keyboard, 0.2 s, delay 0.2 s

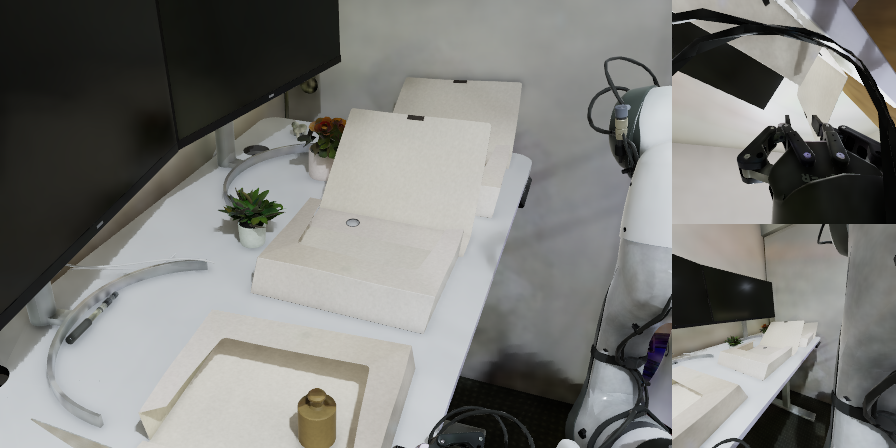R 74 644 563, -95 -32 5, -21 51 -83, 43. Camera 745, 0 50 87, 100 -1 0

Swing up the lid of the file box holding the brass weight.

> a11 f4 s20 i1 q1 j1 x5
